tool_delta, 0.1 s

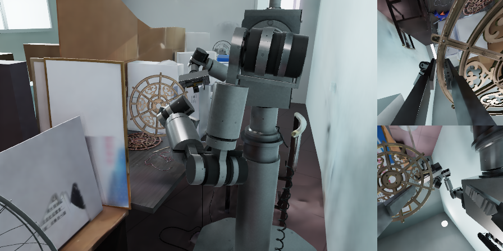R 28 292 1277, 0 23 -97, 97 -22 -5, 78. L -14 378 1134, 21 27 94, -91 -29 28, 11. Base. Camera 704, 0 34 94, 100 0 0

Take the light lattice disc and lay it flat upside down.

R472478529499465530499 L500500500500500500489 B500500500
